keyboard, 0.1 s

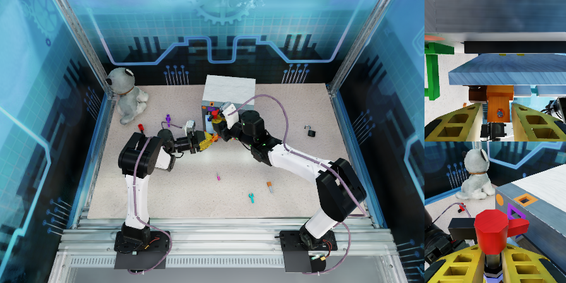R 4 750 539, -71 27 65, 67 0 74, 12. L -21 870 527, 98 -1 19, -1 -100 0, 25. Camera 984, -1 86 51, 100 1 0

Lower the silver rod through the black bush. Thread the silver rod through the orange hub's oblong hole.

R> x12 L> x1
